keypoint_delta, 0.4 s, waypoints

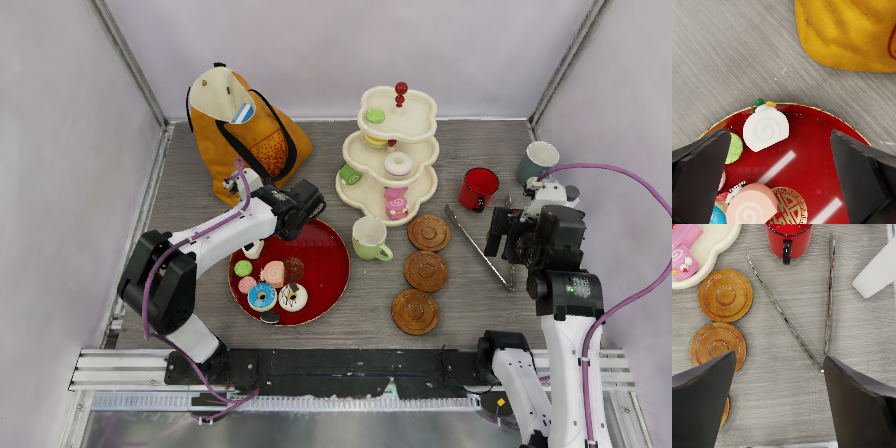R 335 727 387, 8 57 82, 100 0 -9, 71. L -207 820 486, -63 54 57, 67 0 74, 82. Camera 961, -2 87 50, 100 2 0

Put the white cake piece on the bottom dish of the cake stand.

R500500500495500500504500500 L481543497491503496494499482
